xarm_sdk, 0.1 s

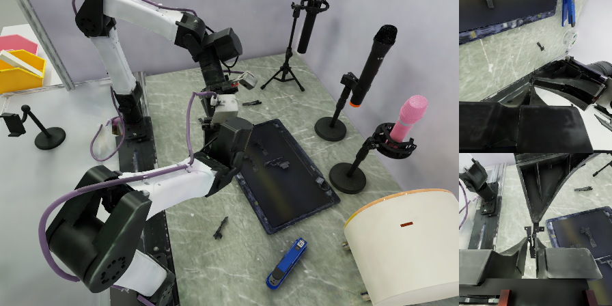R 224 16 163, 4 95 -31, 99 -8 -14, 16. L 242 57 180, 9 -72 -68, 12 -67 73, 1. Camera 118 -482 741, 19 59 -79, 96 -29 1
right.set_servo_cartesian([224.1, 16.3, 163.0, -155.9, -70.3, 62.3])
right.set_gripper_position(157)
left.set_servo_cartesian([242.2, 57.4, 179.8, 133.1, 1.4, 8.3])
left.set_gripper_position(11)

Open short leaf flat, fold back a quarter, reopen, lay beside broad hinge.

right.set_servo_cartesian([226.3, 17.0, 164.0, -157.9, -70.6, 63.8])
right.set_gripper_position(0)
left.set_servo_cartesian([242.5, 56.9, 180.6, 136.3, 5.3, 13.7])
left.set_gripper_position(0)
